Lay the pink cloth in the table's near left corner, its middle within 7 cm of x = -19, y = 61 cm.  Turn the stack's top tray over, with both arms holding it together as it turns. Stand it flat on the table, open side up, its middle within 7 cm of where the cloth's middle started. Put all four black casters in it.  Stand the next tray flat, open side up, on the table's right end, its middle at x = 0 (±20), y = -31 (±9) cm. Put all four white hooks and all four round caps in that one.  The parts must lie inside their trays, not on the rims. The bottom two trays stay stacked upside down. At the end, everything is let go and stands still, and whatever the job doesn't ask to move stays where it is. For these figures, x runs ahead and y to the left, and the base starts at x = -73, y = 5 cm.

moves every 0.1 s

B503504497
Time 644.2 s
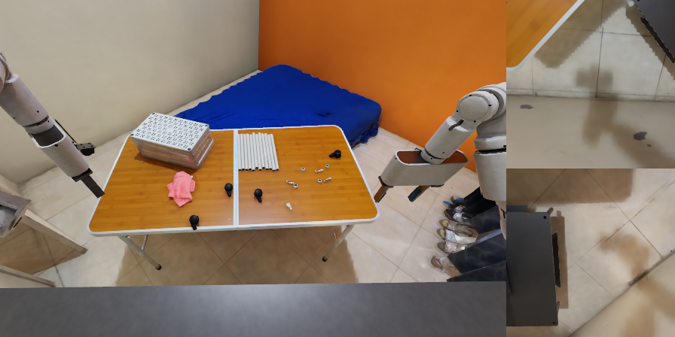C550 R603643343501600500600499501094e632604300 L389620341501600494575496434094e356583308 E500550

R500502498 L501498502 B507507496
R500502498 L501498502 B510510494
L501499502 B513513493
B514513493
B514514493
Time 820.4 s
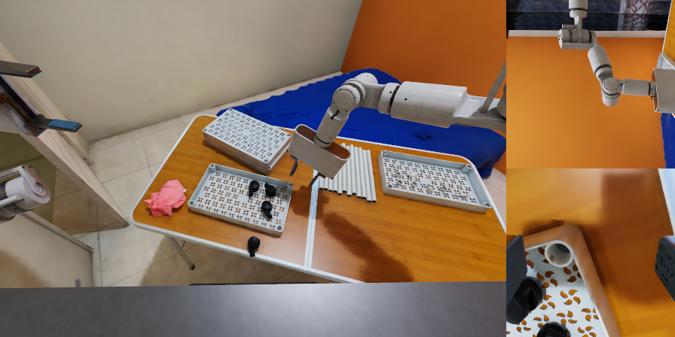C551 R534652357486599502579513441063e600551320 L421553329598501479499600500094e366595301 E500550

R402504405488494500500e433502497
R423502408490494499500e442501493
R443501420491495498500e452501491
R463500439494496498500e464501491
R480500463497498498500e480501494
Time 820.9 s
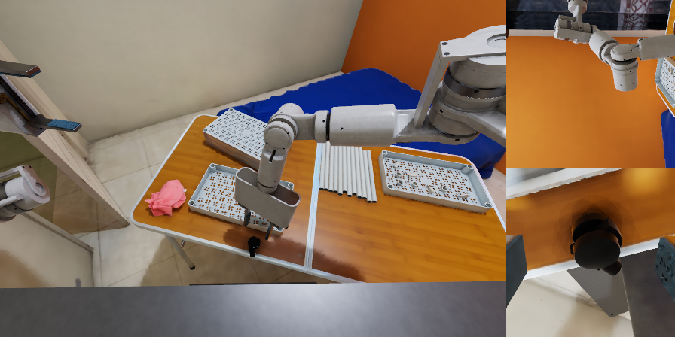C551 R502653316489598485584501446063e574551317 L421553329598501479499600500094e366595301 E500550

R493500486e492501498
R498500497
R500500500
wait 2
R499507500500497501500
R499513499500495501500
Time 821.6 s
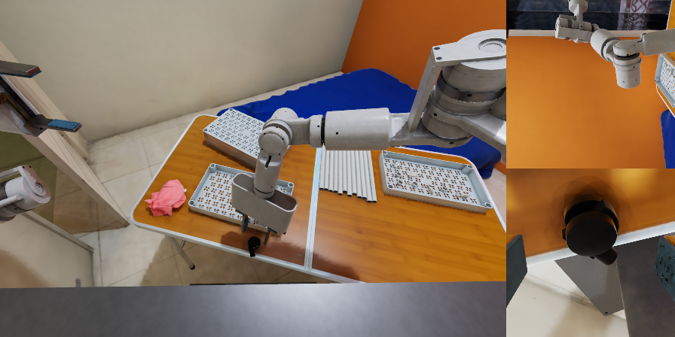C551 R501654314489598484586501448063e572553316 L421553329598501479499600500094e366595301 E500550

R499514498499495500500
R499513498499496500500
R499514498e500519500
R499514498e501520500
R499514497
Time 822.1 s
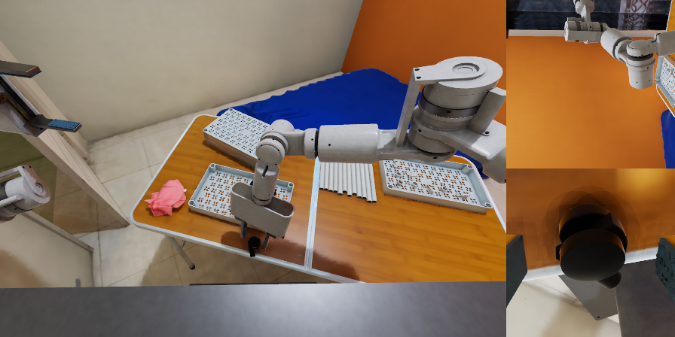C551 R500662313490598483588500453063e571561316 L421553329598501479499600500094e366595301 E500550

R499514497
R499512498
R499506499500500500460
R500502499500500500460e501506500
R500501500500500500460e502505500
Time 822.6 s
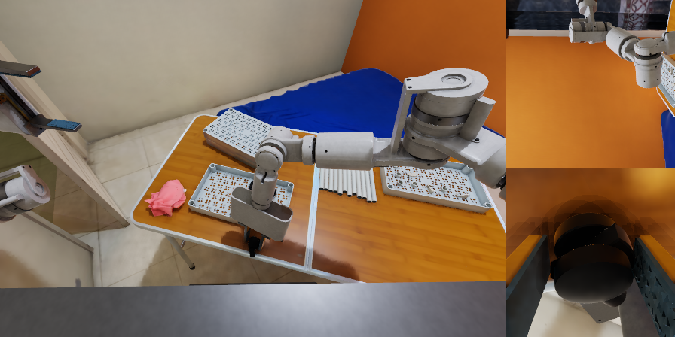C551 R500665313490598483588501452039e571564315 L421553329598501479499600500094e366595301 E500550

R500500500500500500460
R500500500500500500463
R500500500500500500463
R500500500500499500463
R500484500
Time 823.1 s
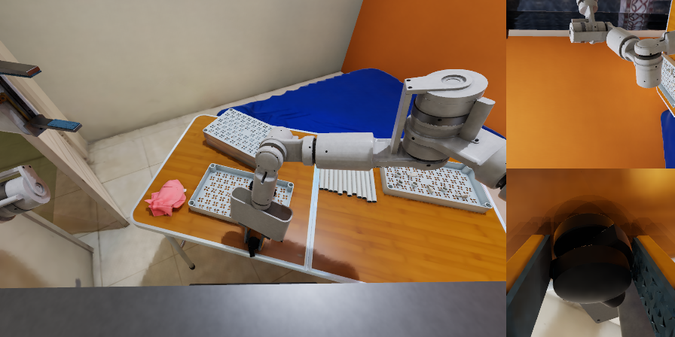C551 R500664313490598483588500453037e571564315 L421553329598501479499600500094e366595301 E500550

R500468500
R500462501
R500462501
R500478501e504493501
R500494501e503503501
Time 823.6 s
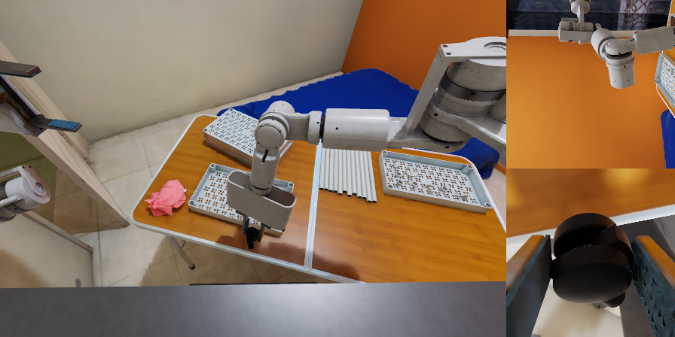C551 R499649312490598483588501453037e573555316 L421553329598501479499600500094e366595301 E500550

hold
hold
hold
R498500504501500500490e500501500
R492500514504499502490e498506499
R486499526507498504490e497512499
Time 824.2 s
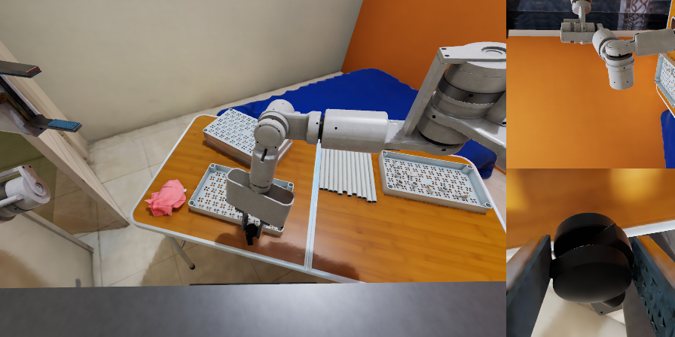C551 R497649317488598487589504454037e572558316 L421553329598501479499600500094e366595301 E500550

R484499536508499504490e495516498
R487501542509500503490e493519497
R493503544508501502490e494520496
R499505541507502500490e494519496
R504507534505503499490e494516496
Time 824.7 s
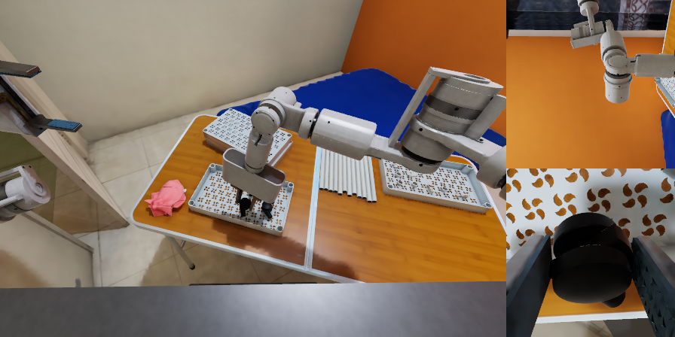C551 R493650339485599502588514454037e569566314 L421553329598501479499600500094e366595301 E500550

R506507524503502499490e496512497
R506505514502501499490e498508498
R503502505e499503499
hold
hold
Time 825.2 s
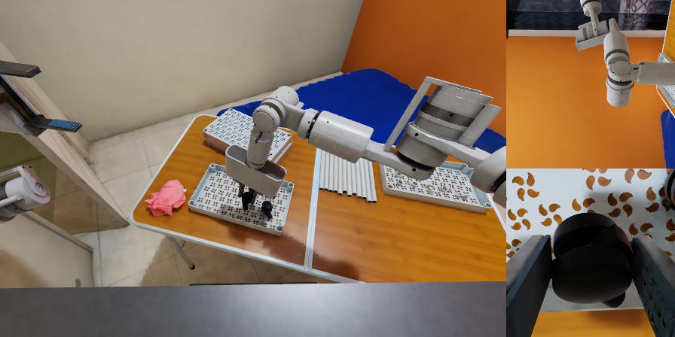C551 R495651344486599505587515454037e568570314 L421553329598501479499600500094e366595301 E500550

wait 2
R500506500
R500513500
R500515499
R500514499499501499490
R500514499
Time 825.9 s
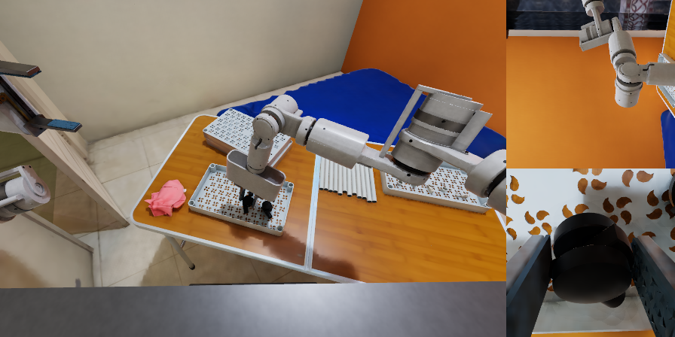C551 R495658344486599504587514453037e568573313 L421553329598501479499600500094e366595301 E500550

R499514499
R500515500
R500510500
R500504499500500500516
R500501500500500500516e501505499
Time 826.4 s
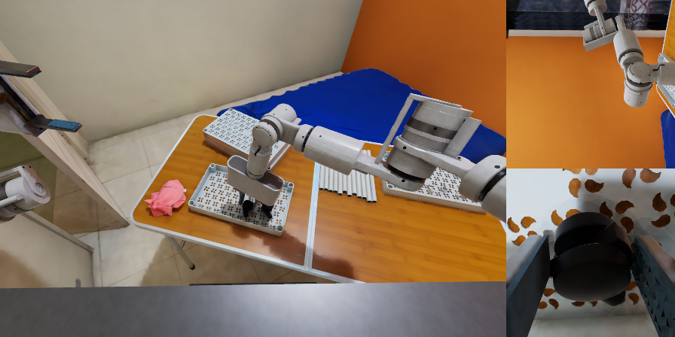C551 R495663344487599504587514452046e567575312 L421553329598501479499600500094e366595301 E500550

R500500500500500500513
hold
hold
hold
hold
R500488500
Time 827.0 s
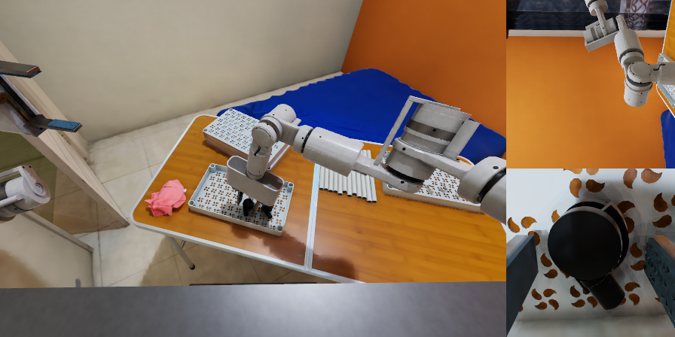C551 R495662344487599504587513453052e567575312 L421553329598501479499600500094e366595301 E500550

R500475500
R500460501500500500517
R500451501500500500517
R500447501501500500508
R500447501
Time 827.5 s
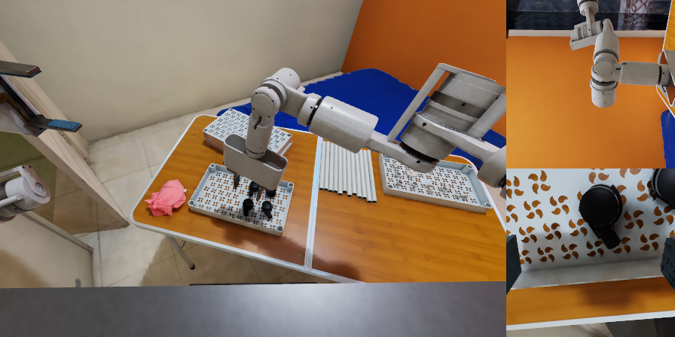C551 R495639344487599504587513453069e568565314 L421553329598501479499600500094e366595301 E500550

R500469501
R500492501
hold
hold
hold
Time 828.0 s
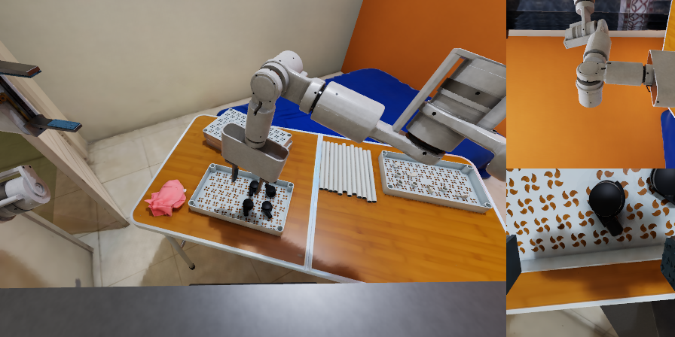C551 R495633344486599504587514453069e567560314 L421553329598501479499600500094e366595301 E500550

hold
hold
hold
hold
hold
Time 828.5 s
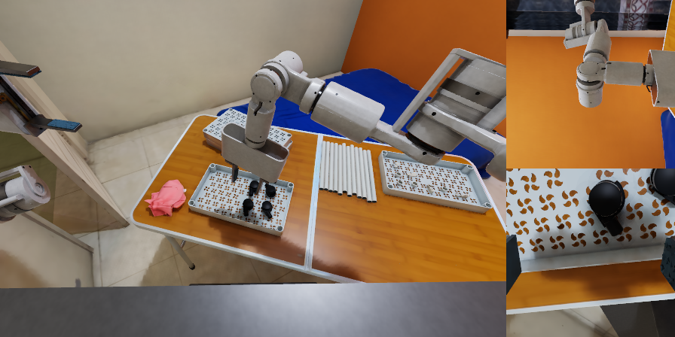C551 R495634344486599504587514453069e568560314 L421553329598501479499600500094e366595301 E500550

hold
hold
hold
hold
hold
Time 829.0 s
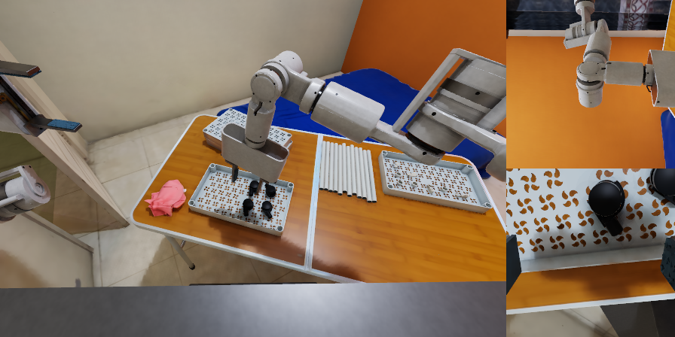C551 R495634344486599504587514453069e568560314 L421553329598501479499600500094e366595301 E500550

done
